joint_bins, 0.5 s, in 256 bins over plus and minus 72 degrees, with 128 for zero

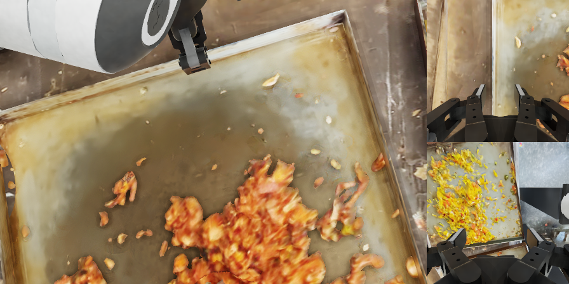R joints -1 -41 -1 -153 -1 112 45, 332 -285 324, 0 0 -100, -100 3 0, 85. L joints 1 24 -11 -119 9 141 12, 578 174 100, -1 2 -100, -96 -30 1, 40. Camera 284 34 754, 26 16 -95, 4 -99 -16

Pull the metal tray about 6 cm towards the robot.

128 128 128 128 128 128 128 255 127 128 129 128 128 128 128 120
